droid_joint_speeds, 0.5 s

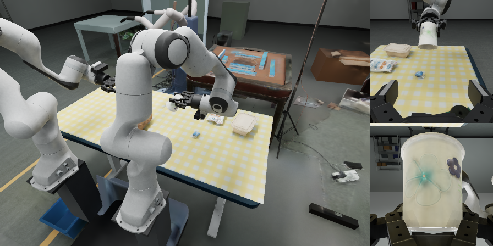R joints 6 15 -35 -133 70 69 -16, 429 -202 286, 1 100 -1, -100 1 0, 52. L joints 115 29 -105 -149 -56 117 87, 405 104 291, 2 -97 -25, -100 -2 0, 85. Camera -395 -589 825, 73 29 -62, 37 -93 0

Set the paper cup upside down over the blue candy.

[-0.01, 0.03, -0.07, 0.01, -0.43, 0.66, -0.09, 0.39, 0.92, 0.26, -0.99, -0.10, 1.03, 0.07, -0.88, 0.00]
